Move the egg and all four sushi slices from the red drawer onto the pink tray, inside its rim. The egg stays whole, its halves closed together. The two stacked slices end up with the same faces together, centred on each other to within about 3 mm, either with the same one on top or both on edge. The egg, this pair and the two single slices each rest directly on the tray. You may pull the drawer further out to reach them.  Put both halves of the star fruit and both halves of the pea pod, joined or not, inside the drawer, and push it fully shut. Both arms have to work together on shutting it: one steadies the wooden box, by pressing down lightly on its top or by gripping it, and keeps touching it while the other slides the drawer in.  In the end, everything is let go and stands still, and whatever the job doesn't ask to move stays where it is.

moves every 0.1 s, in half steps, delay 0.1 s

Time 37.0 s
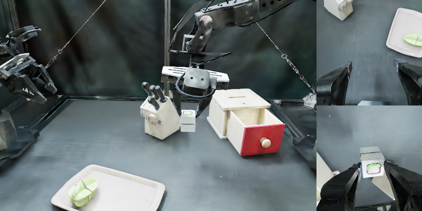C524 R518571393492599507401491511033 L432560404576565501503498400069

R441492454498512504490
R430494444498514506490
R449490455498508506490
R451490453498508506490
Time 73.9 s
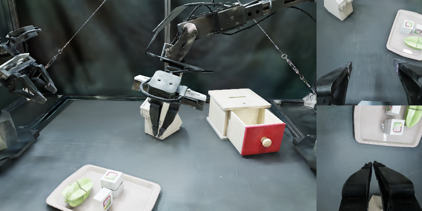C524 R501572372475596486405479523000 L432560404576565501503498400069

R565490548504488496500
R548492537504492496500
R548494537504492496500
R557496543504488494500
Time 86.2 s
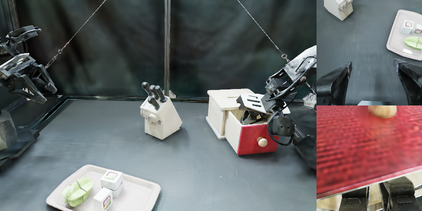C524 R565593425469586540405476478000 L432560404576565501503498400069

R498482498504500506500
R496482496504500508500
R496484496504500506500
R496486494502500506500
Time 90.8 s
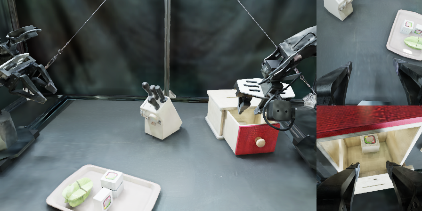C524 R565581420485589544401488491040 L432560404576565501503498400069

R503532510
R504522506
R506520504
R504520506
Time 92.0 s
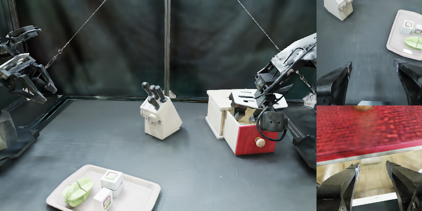C524 R564589423485588544401488490040 L432560404576565501503498400069

R506504500
hold
hold
hold
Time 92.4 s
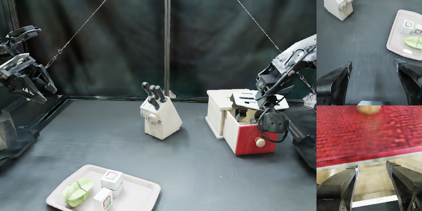C524 R565590423486588544401489490040 L432560404576565501503498400069

hold
R500504500
R498508500498500500500
R496508502
R498506502
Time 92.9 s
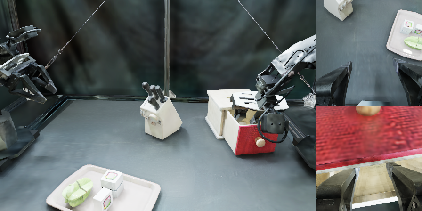C524 R565591423485589544401489490040 L432560404576565501503498400069

R498508502
R496510502
R498512504
R500514504498500496500
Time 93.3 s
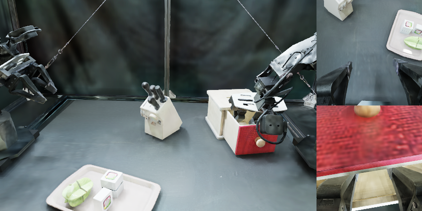C524 R564592424485589544401489490040 L432560404576565501503498400069

R500510504
R500506502
hold
hold
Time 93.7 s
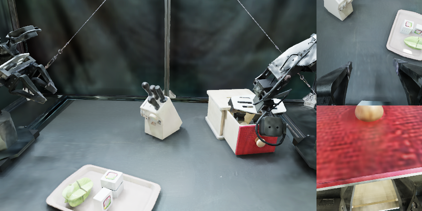C524 R565594424487589543401490490040 L432560404576565501503498400069

hold
hold
R496498502
hold
R496498500
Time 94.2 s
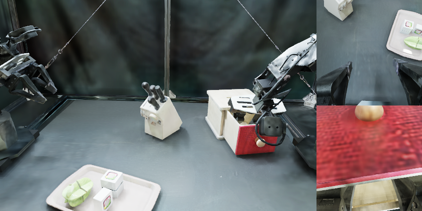C524 R564594424487589543401490490040 L432560404576565501503498400069

hold
hold
R498498498502498502484
R498498500502498502484
R498500498500500500489
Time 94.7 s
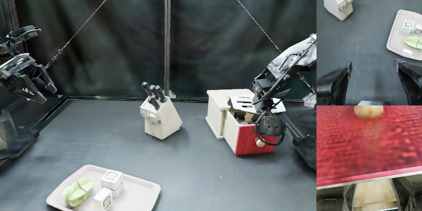C524 R564594425487589543401490490035 L432560404576565501503498400069

R500500498500500500489
R500500498500500500490
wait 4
R500480492502500504490
R499460486504500508490
R502438466502500504490
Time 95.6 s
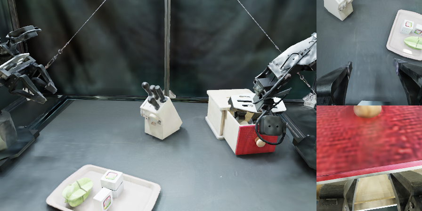C524 R564592424486589544401489490035 L432560404576565501503498400069

R505426450500500498490
R503412444498500496490
R497404448496500496490
R466412472498492496490
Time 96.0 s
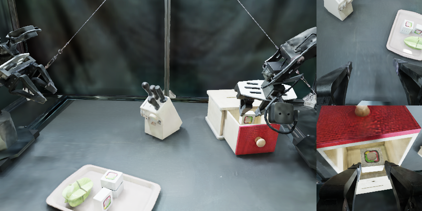C524 R565579416486589544401489491035 L432560404576565501503498400069

R435422492498484498490
R418452499498478500490
R414480501498476500490
R414494503500476500490
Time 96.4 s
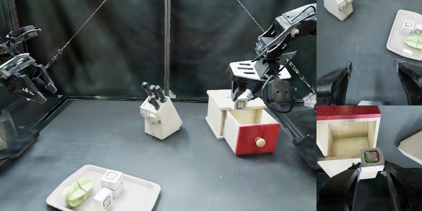C524 R555567413483589541403491479035 L432560404576565501503498400069

R419502485500474500490
R426504467498474502490
R429506454498474502490
R432506444500472502490
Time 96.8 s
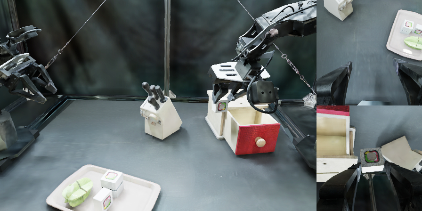C524 R542568410477590538407491465035 L432560404576565501503498400069

R434508440500472500490
R436508438500472500490
R436506438498472502490
R438508438498472502490
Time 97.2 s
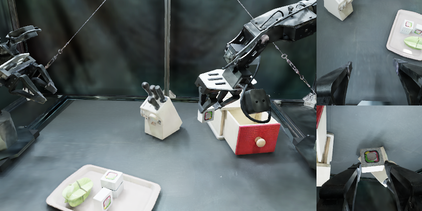C524 R531570399472590533414492450035 L432560404576565501503498400069

R436506438500472502490
R436506438500472502490
R436504438498474502490
R438504438498474502490
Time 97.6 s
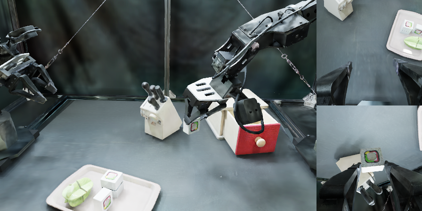C524 R520572389467590528423492437035 L432560404576565501503498400069

R436504438498474502490
R436504436498472502490
R436502436498472502490
R438502436498474502490
